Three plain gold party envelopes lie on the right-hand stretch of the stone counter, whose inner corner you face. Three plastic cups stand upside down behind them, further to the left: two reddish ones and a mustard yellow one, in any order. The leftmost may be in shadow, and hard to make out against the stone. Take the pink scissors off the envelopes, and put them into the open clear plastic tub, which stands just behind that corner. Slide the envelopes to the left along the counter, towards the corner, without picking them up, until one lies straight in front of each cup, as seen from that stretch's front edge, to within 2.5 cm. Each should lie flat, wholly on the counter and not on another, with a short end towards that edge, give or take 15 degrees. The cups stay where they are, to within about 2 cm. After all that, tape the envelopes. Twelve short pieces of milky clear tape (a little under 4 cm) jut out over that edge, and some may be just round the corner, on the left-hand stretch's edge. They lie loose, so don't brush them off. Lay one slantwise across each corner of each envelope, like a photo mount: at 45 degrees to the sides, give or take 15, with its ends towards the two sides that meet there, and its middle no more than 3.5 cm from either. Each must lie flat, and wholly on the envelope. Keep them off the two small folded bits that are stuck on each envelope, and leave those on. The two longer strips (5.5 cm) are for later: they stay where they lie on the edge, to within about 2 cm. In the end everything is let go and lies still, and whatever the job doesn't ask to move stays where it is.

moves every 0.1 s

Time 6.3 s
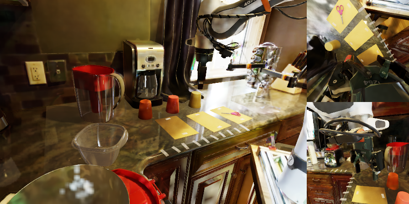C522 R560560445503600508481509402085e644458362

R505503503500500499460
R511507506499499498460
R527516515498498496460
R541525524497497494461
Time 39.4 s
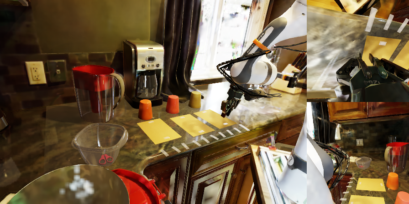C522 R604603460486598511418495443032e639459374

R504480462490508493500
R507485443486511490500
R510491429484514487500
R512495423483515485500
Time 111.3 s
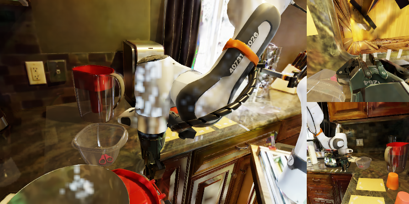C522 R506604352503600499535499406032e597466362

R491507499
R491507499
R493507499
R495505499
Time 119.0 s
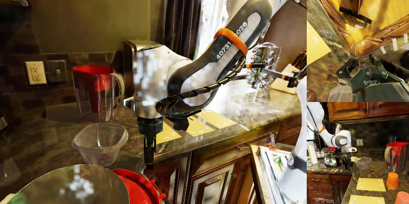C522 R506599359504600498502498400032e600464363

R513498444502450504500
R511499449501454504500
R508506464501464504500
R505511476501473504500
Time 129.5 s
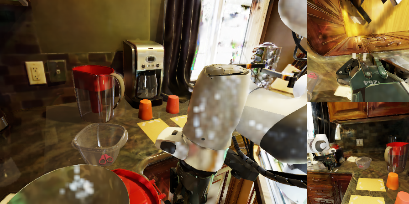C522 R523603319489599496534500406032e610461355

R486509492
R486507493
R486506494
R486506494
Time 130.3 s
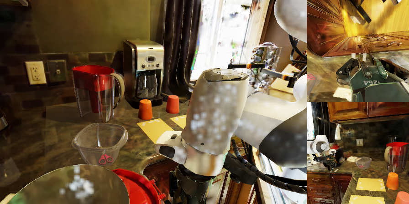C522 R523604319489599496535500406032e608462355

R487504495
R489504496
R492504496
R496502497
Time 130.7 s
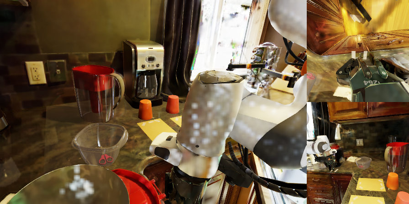C522 R520605318488599495534500406032e605462355

R499501498
hold
R502500500
R502500500
R502500500
R502500500
R502500500
R502500500
R502500500
R502500500
R502500500
R502500500
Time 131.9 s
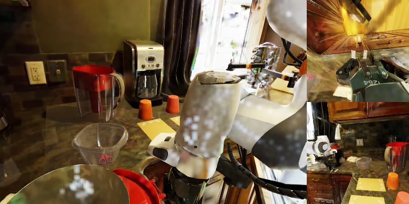C522 R519605318487599495534500406032e605463355

R502500500
R502498500
R502496500
R502497500500500500468
R501498501500500500468
R501492502500501500471
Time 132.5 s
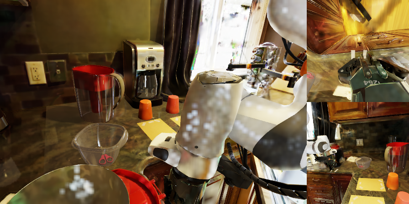C522 R519605317487599495534500406019e605463355

R502486502500501500481
R501479509500502500488
R500471517500504500488
R498474540501508500488
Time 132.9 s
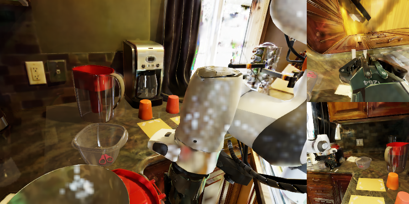C522 R518602319487599495531499405013e607462356

R497479558501512500490
R496486579501517499490
R496490592500520499490
R495492598500521499490
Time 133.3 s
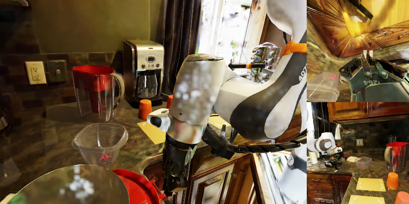C522 R516600341486599498514500401012e612460359

R495492598500521499490
R494492596499522500490
R493492594499522500490
R492491593499522500490
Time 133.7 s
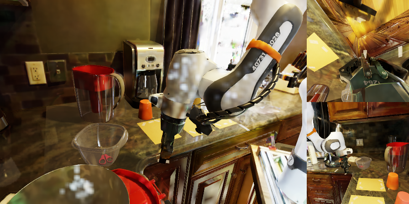C522 R515600371486599502490501401012e612460364

R489492593499521500490
R488494586499520500490
R487499579499518499490
R488505559498514498490
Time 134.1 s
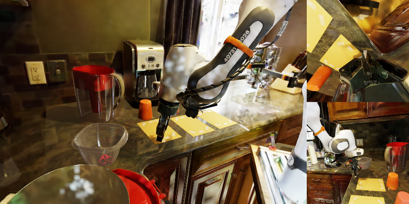C522 R514598397486599506469501405012e610461369

R489510542498510498490
R490512522498506498490
R492512510498503499490
R492509505
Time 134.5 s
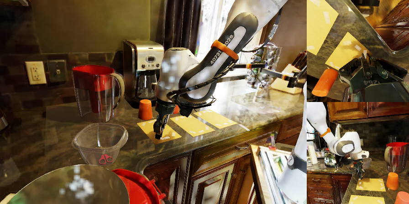C522 R513602404488599506464501407012e605463372

R493506504
R492502504
R492500504
R492498504
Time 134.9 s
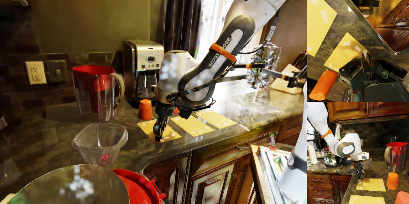C522 R513604404488599505464501407012e604464372

R492497504
R493497504
R493497504
R494498504
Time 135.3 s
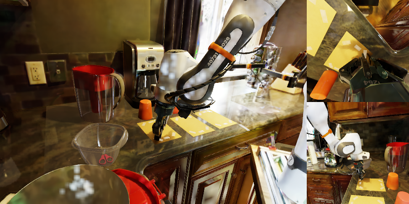C522 R512603405488599505462500407012e604464372

R496499503
R498500502
hold
hold
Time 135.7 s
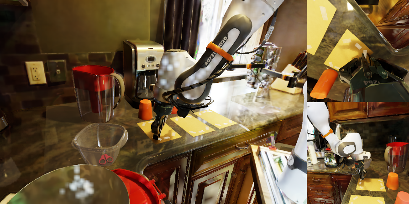C522 R511603406487599505463500407012e603464372

hold
hold
hold
R501499500500500500519
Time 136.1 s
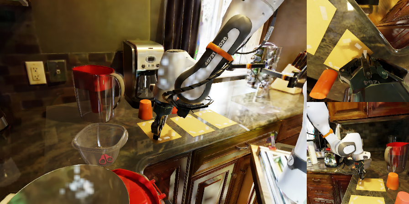C522 R511603406487599505463500407012e603464372

R501499500500500500519
R501499500500500500519
R501499500500500500510
R501491500
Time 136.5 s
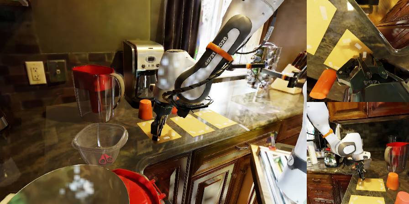C522 R511603406487599505463500407032e603464372

R501484500
R506465508500505499500
R512448517499510498500
R524441539497521496509
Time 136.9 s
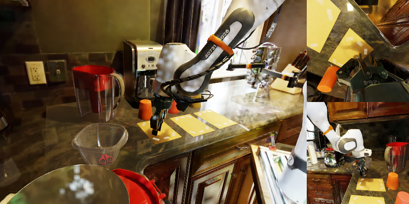C522 R512596409488599505458500409032e607462372

R534440557496531495509
R542445571495538494507
R545451577495541494500
R541459571495539494500
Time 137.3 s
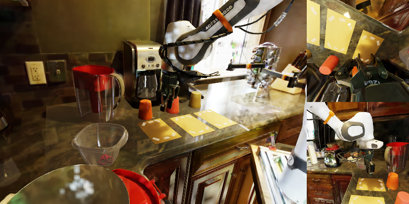C522 R523580431494600503430498429040e617460372

R536464563495536494500
R526473545496528495500
R517481531497521495500
R508490515498514496500
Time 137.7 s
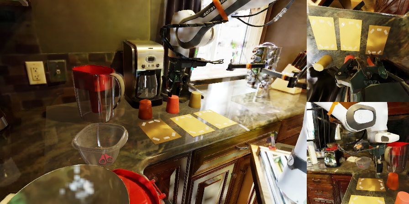C522 R532571445498600501414498450040e619460374

R503497506499509497500
R501501502499505497500
R502502501499504497500
R502502501499503498500
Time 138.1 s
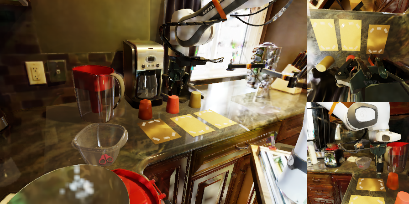C522 R532571446499600500412499453040e618460374

R501501501500503498500
R501500501500503498500
hold
hold
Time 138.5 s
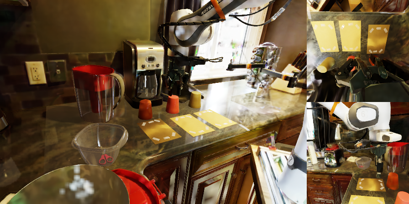C522 R532571446500600499410500455040e618460375

hold
hold
hold
hold
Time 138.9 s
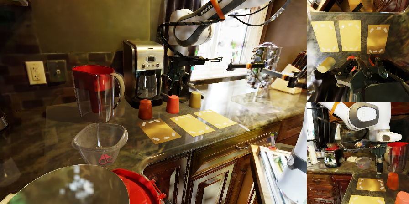C522 R532571446500600499410500456040e617460375

hold
hold
hold
hold
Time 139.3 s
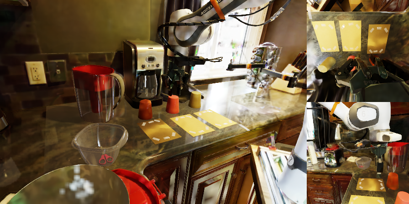C522 R532571446501600500410501455040e617460375

hold
hold
hold
hold
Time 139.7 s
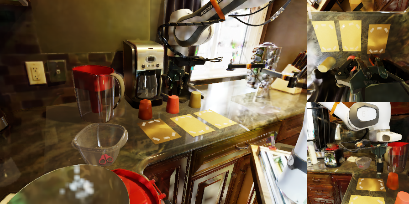C522 R532571446501600500410501455040e617460375

hold
hold
hold
hold
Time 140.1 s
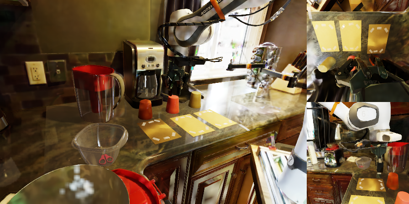C522 R532571446501600500410501455040e617460375

done
